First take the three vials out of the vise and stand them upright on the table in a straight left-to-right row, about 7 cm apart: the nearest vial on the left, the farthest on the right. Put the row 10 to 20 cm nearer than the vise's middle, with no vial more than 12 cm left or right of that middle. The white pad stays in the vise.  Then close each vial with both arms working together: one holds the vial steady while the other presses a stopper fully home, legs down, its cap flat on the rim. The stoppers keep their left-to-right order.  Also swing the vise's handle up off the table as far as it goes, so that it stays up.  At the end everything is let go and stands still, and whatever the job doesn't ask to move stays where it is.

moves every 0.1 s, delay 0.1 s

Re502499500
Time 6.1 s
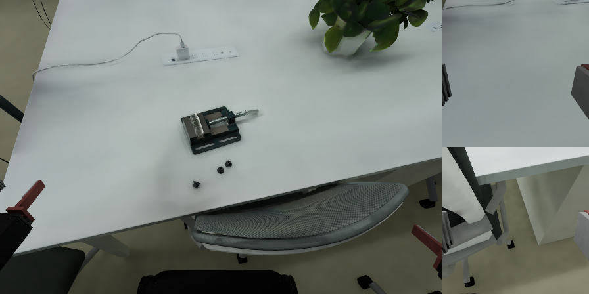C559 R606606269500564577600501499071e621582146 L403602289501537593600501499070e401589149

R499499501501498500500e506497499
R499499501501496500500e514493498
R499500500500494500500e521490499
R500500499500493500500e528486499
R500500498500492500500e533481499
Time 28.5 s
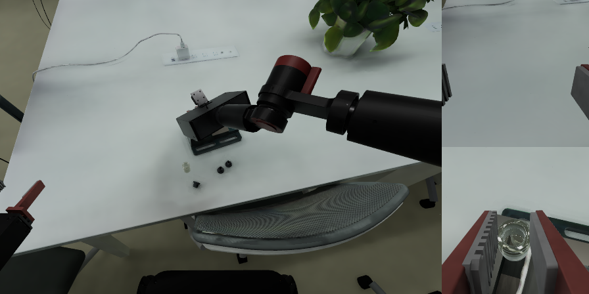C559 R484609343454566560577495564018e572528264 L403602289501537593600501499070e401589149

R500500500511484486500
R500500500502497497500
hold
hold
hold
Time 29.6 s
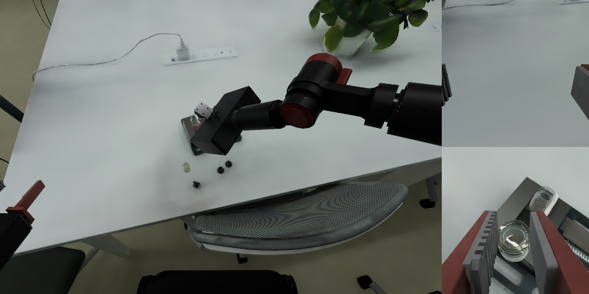C559 R488609332447572545552486584018e585527268 L403602289501537593600501499070e401589149

hold
hold
hold
R501503498e502502500
R502509491498497501500e508509500
R503516483496494503500e516518499
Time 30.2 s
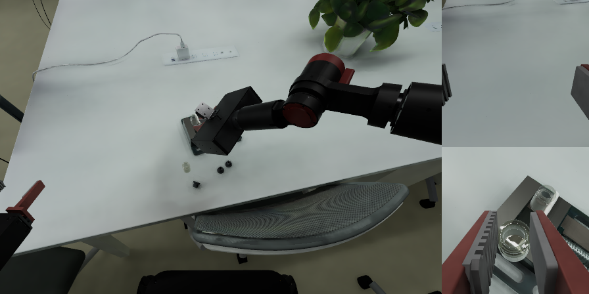C559 R488610331446572544551486585018e587528268 L403602289501537593600501499070e401589149

R506522478495494504500e522525498
R508523476495494505500e526529495
R510520477495494507500e529530493
R512517480497494507500e528528491
R512513484498496506500e525524491
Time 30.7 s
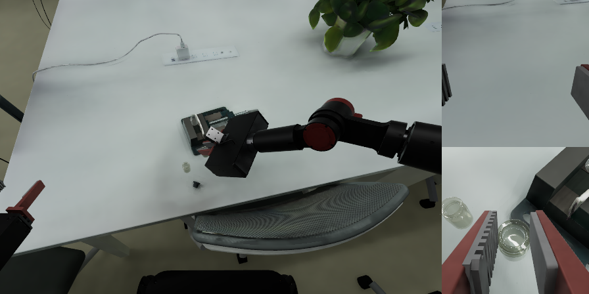C559 R492620319435569531540497592018e598541266 L403602289501537593600501499070e401589149

R511510489499498504500e519519491
R507505494500499503500e511511494
R503502498e504504498
hold
hold
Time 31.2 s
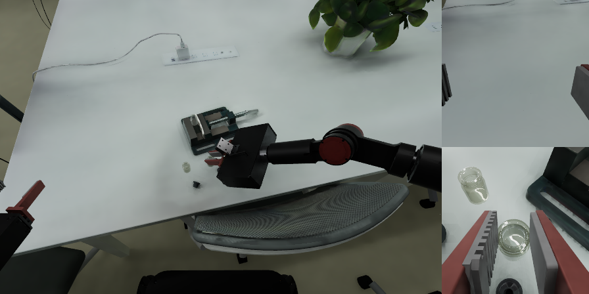C559 R495623315430565528537500593018e606548263 L403602289501537593600501499070e401589149

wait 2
R499501499
R499502500
R500503500
R500503499
R500503500
R499502500
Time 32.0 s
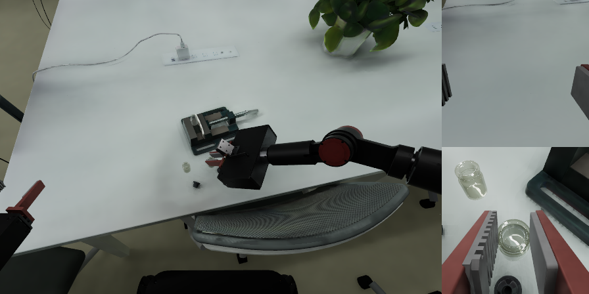C559 R495624315430566528537500593018e606549262 L403602289501537593600501499070e401589149

R499503500
R499503499
R500503500
R500502500
hold
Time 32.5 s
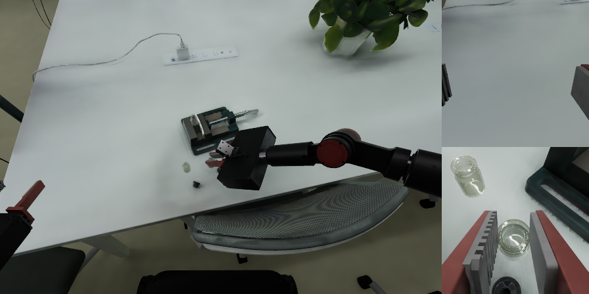C559 R495626315430565528537500593018e605550262 L403602289501537593600501499070e401589149

hold
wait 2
R499500500500500500517
R500500500500500500517
R500501500500500500510
hold
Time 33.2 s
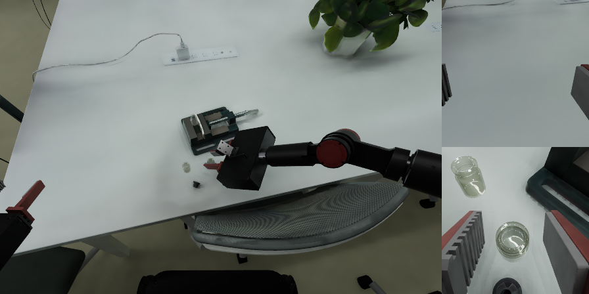C559 R495626315430565528537500593034e605550262 L403602289501537593600501499070e401589149

hold
hold
R501494500
R502489500
R501492500
R501498501
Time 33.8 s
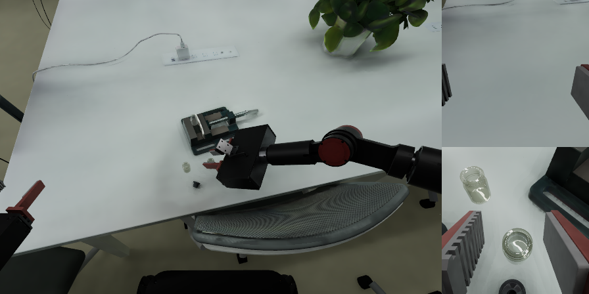C559 R495623315430565528537500593034e606548263 L403602289501537593600501499070e401589149

hold
hold
R499498500e498498501
R497495502499501499500e496493503
R496489506499503499500e494487506
R494484508499504499500e492482507
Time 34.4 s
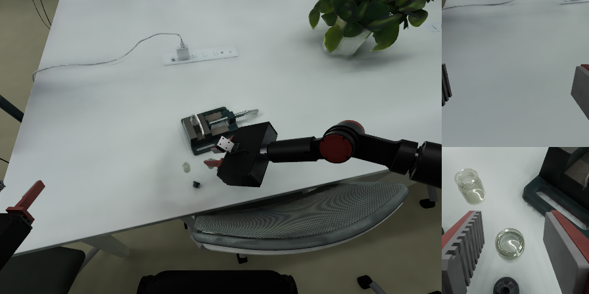C559 R495622316431566529539501592034e605546264 L403602289501537593600501499070e401589149

R494480511499505498500e490478508
R494478512499506498500e489476508
R495477513500506499500e489474507
R496477513501507499500e490474506
R497478513501507498500e490476505
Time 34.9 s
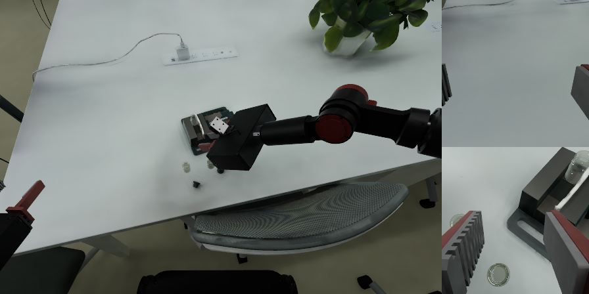C559 R493611322436569535550502587034e600534267 L403602289501537593600501499070e401589149

R497480512501505499500e491479503
R498485509501504500500e493484502
R500492506e496491501
R499497502e498497500
hold
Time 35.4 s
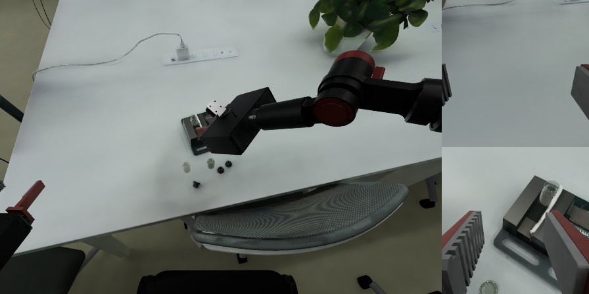C559 R492603327440569541556500583034e597525269 L403602289501537593600501499070e401589149

hold
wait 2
R499502504501502500500e496500500
R497509514501506501500e487505499
R493517524502509502500e477512498
R490522529504511502500e468517495
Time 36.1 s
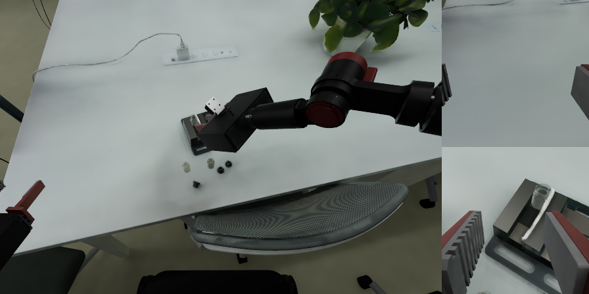C559 R491606332442568546562500579034e592527268 L403602289501537593600501499070e401589149

R487522530505512503500e463519492
R485518528505511505500e460519489
R484513523505509505500e462518487
R485508518505508505500e466515486
R489504512504506504500e474511488
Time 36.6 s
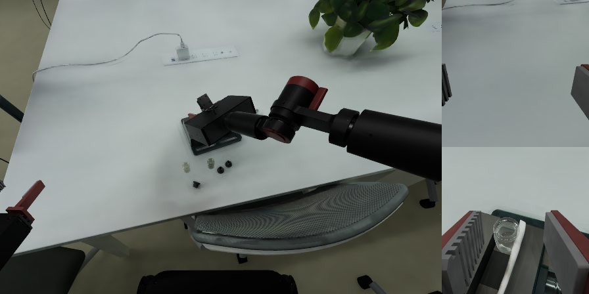C559 R485615347449558563577500564034e574536264 L403602289501537593600501499070e401589149

R492502504503502502500e485506493
R496501501e494502497
hold
hold
hold
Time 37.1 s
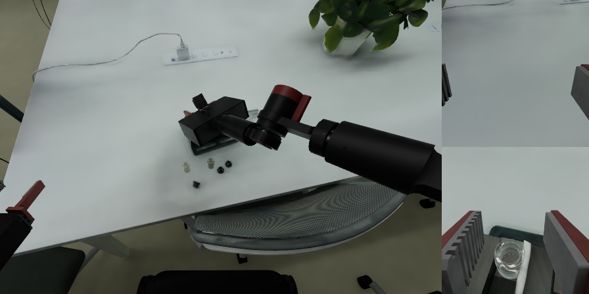C559 R482616349449554567580500561034e568538261 L403602289501537593600501499070e401589149

hold
R501501500
R502501499
R502502498
R501502498
R502502499
hold
R501502500
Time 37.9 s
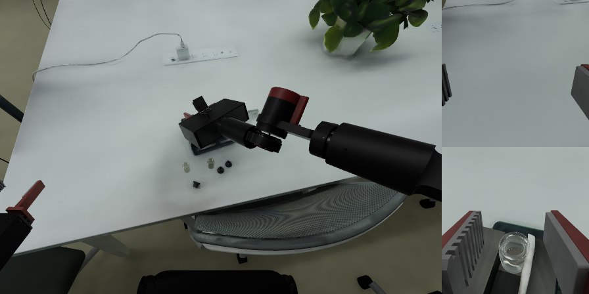C559 R482616348449554567579500561034e568538261 L403602289501537593600501499070e401589149

R500502499
R499502499
R500503500
R500503499
R499502498
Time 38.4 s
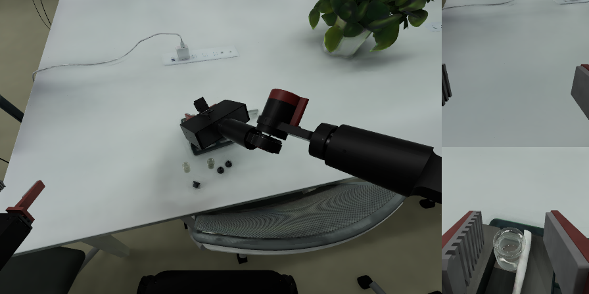C559 R482618348449554567580500561034e568539261 L403602289501537593600501499070e401589149

R500502499
hold
hold
hold
hold
R500500500500500500478
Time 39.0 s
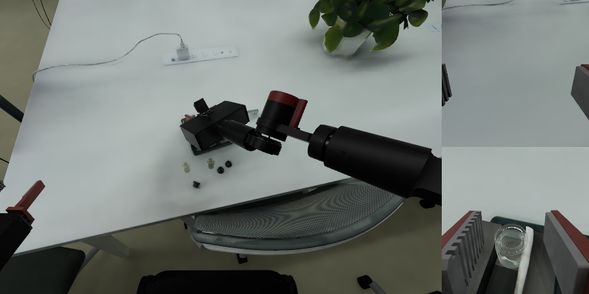C559 R482618348449554567580500561034e568539261 L403602289501537593600501499070e401589149

R500500500500500500478
R500500500500500500487
R500500500500500500495
hold
hold
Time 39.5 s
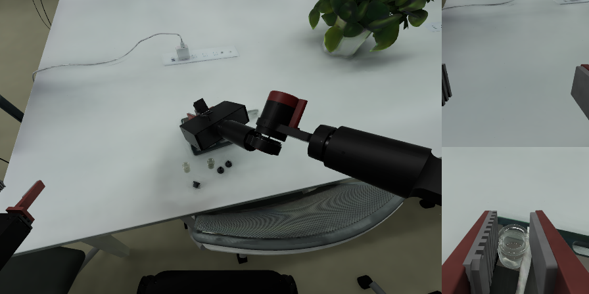C559 R482618348449554567579500561018e568539261 L403602289501537593600501499070e401589149

R500500500500500500506
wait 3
R500494501
R501488501
R501488501
R501487502
R500486501
R500489500
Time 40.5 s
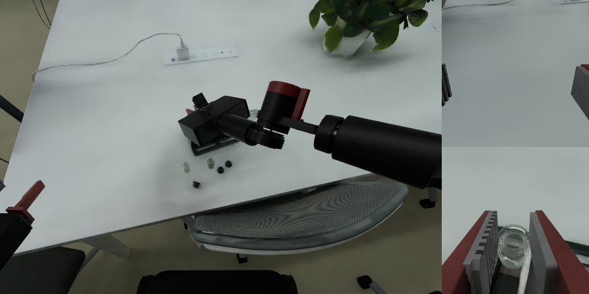C559 R482613348449554567579500561018e570535263 L403602289501537593600501499070e401589149

R501495500
hold
hold
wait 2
R501498500501499500500e502499501
R503494500503493500500e511495505
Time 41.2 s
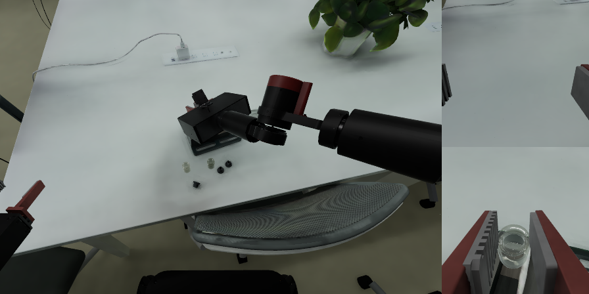C559 R482610348449554567579500561018e572533264 L403602289501537593600501499070e401589149

R508491497506487500500e523490509
R514491490507483501500e531486510
R522495482506480499500e536483510
R529500475504480499500e538482508
R532503472502483499500e535484505
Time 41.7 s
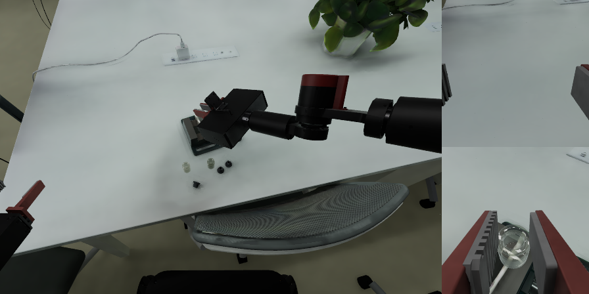C559 R489607342431548554558492581018e585527268 L403602289501537593600501499070e401589149

R529503474499487499500e528485503
R519501484499492500500e517490501
R508501494500497500500e506497500
hold
hold
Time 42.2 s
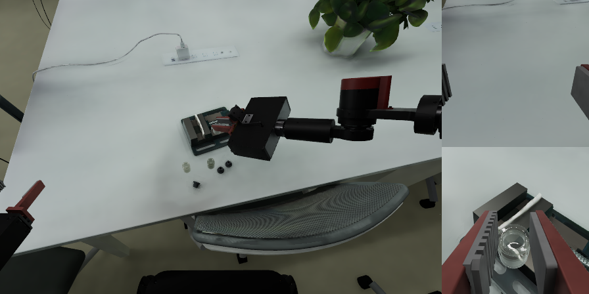C559 R499608332423549541543492590018e596521269 L403602289501537593600501499070e401589149

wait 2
R503504498500498500500e500501500
R513515489499493500500e502504500
R523527478496488499500e503506500
R530532471494486497500e503507500
R531530469494486496500e503506500
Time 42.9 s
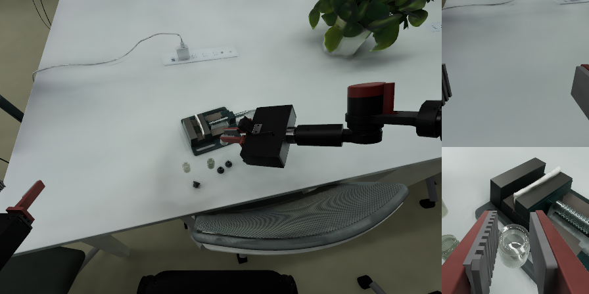C559 R506616326419551529531496595018e597523269 L403602289501537593600501499070e401589149

R522518478495491498500e502504500
R510508491498496499500e501502500
R501502498
hold
hold
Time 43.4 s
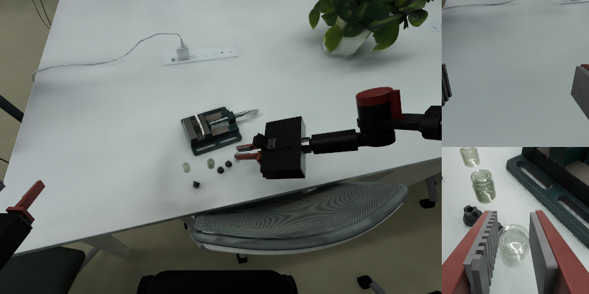C559 R514623319418554517521500598018e597525270 L403602289501537593600501499070e401589149

hold
R500501500
R500502500
R499503499
R499503499
R500503500
R500503500
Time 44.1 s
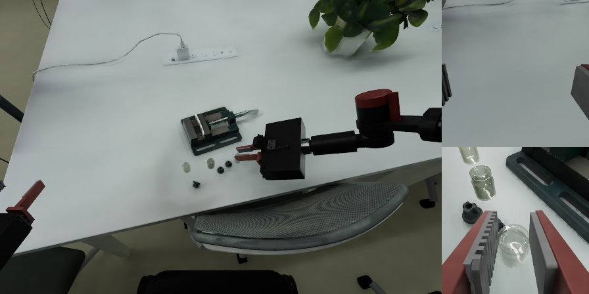C559 R514624319418554518521500598018e597526269 L403602289501537593600501499070e401589149

R499503499
R499502500
R499502500
R499502500
hold
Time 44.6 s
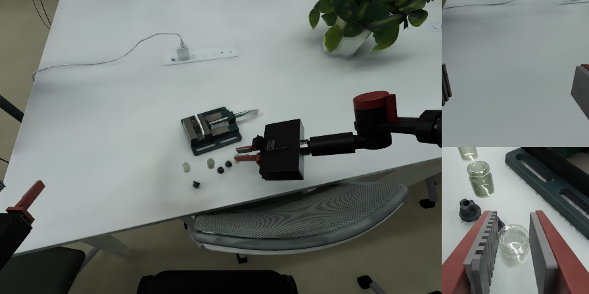C559 R513625319418554518521500598018e597527269 L403602289501537593600501499070e401589149

hold
hold
hold
R501501500500500500517 L500500500500500500460
R501500500500500500517 L500500500500500500460
R500500500500500500510 L500500500500500500470
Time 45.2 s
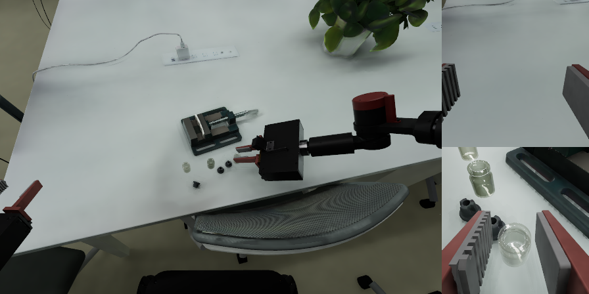C559 R513625319418554518521500598029e597527269 L403602289501537593600501499054e401589149

L500500500500500500482
L500500500500500500493
hold
hold
hold
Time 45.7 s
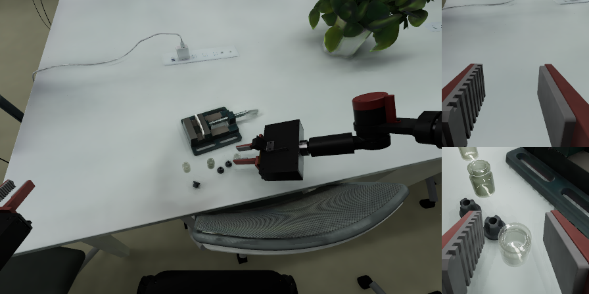C559 R513625319418554517521500598034e597527269 L403602289501537593600501499030e401589149

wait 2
R500499500
R500497500
R501497501
R500497500
R500497500
R501497500
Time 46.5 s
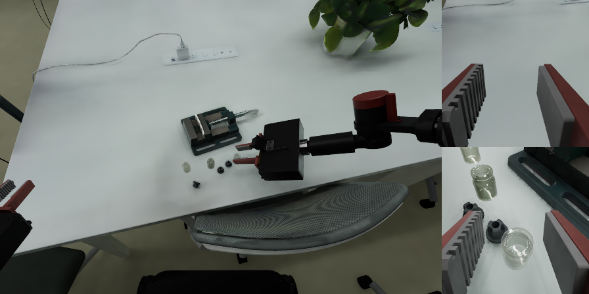C559 R513624318418554517520500598034e597526269 L403602289501537593600501499030e401589149

R501497500
R500498501
R500498501 Le493499500
R500497500 Le492499500
R501497500
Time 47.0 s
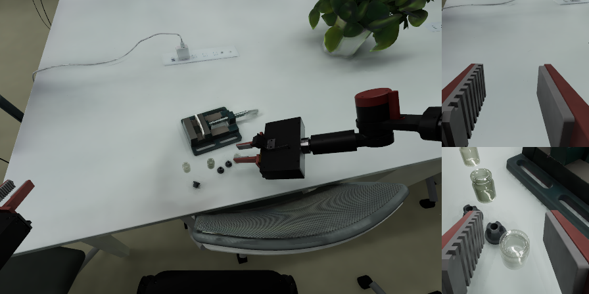C559 R513623319418554517520500598034e597525269 L403602289500537593600500499030e400589149

hold
hold
hold
hold
hold
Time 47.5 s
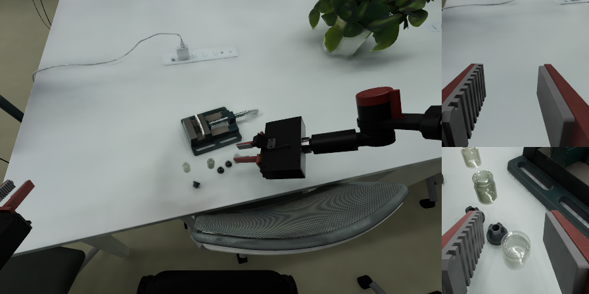C559 R513622319418554517520500598034e597524270 L403602289500537593600501499030e400588149

hold
hold
R493497499499500497500e491490501
R481491497498500491500e474474500
R479490496499500490500e470471499
R490494498500499495500e485486499
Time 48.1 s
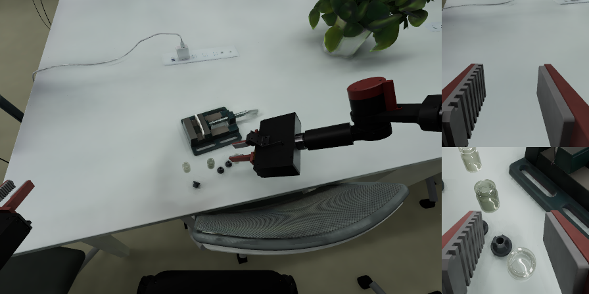C559 R509620318422561517521500598034e592519270 L403602289500537593600501499030e400588149

R497498500
hold
hold
hold
L501501502499500499500e501502503
L506505506497499496500e503506511
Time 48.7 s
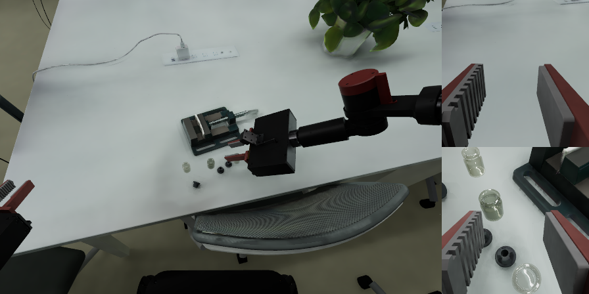C559 R508619318424563516521500598034e588516269 L403602289501537593600500499030e400589151

L512508511495498493500e505511521
L519510515492499491500e507515530
L527510518490500489500e509517540
L536508518489502488500e511516545
L543503517488504488500e512514550
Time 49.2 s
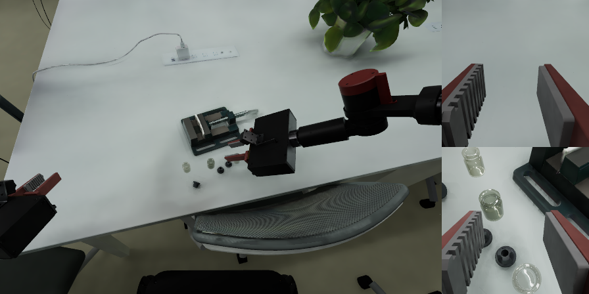C559 R508619318424563516521500598034e588516269 L413607295507550586599485501030e403595165

L545499513488505490500e512511551
L545495509489507493500e511507549
L541493504490508495500e510503544
L535491502492507496500e509501539
L525491501494505498500e506499530
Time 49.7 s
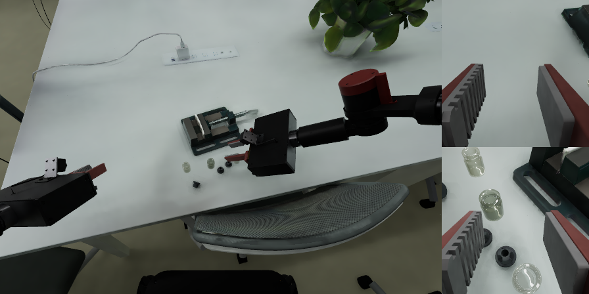C559 R508619318424563516521500598034e588516269 L436607300524565572595470496030e408600189

L514494500497503500500e504499518
L505498500e502500506
hold
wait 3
L503501501499501500500e500500503
L511505503498502500500e502499508
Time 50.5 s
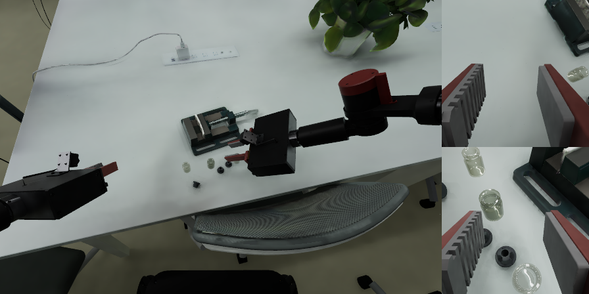C559 R508619318424563516521500598034e588516269 L442605300528568568595468493030e410599197

L521509505496504500500e505498513
L530513507494506500500e508497521
L537515508493507500500e511495526
L543517507491508501500e513493530
L547517507490509502500e514490535
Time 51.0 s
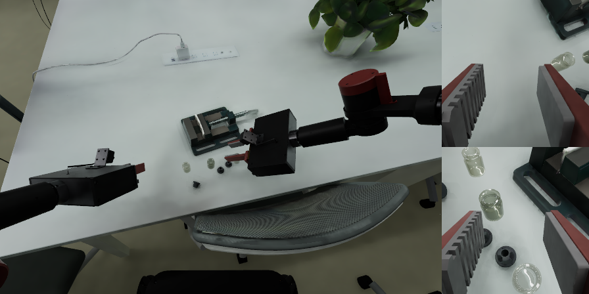C559 R508619318424563516521500598034e588516269 L456612303533575557594468487030e414598207

L547516506490509503500e515487537
L546515503489510505500e517484539
L541514501489510507500e518481540
L537512500489509508500e518477539
L531509499490508509500e518475538
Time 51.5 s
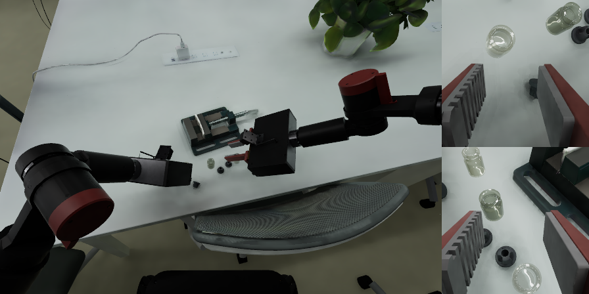C559 R508619318424563516520500598034e588516269 L480622304533588533594473477030e423589226

L524506499490507510500e518473535
L516504498491505511500e517471532
L510502499493504512500e516471529
L504500500494503512500e514472525
L500497500494502511500e513473521
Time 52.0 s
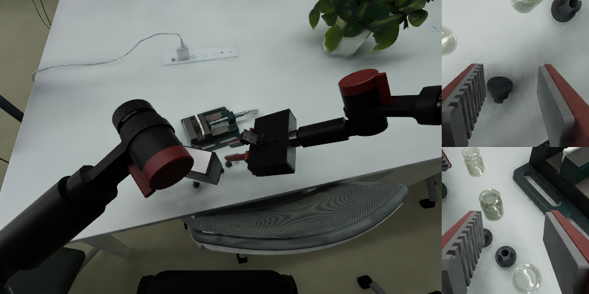C559 R508619318424563516520500598034e588516269 L489626303516598514595488471030e431575243

L497496500495501509500e511477516
L496496501497500508500e509481512
L496497501498500506500e506486509
L498497501499500503500e504491505
Le501497502
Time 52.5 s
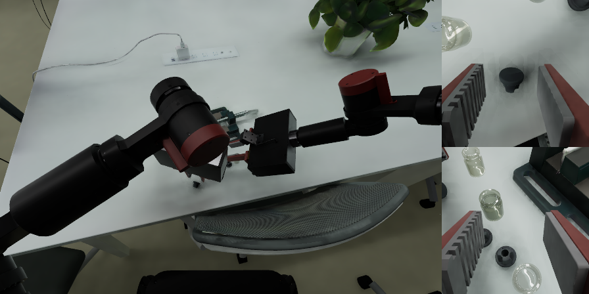C559 R508619318424563516520500598034e588516269 L488624303502600507596500470030e436565251

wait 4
L500504499
L501507499499501500500
L500507500
L500506500499501500500
L500503499
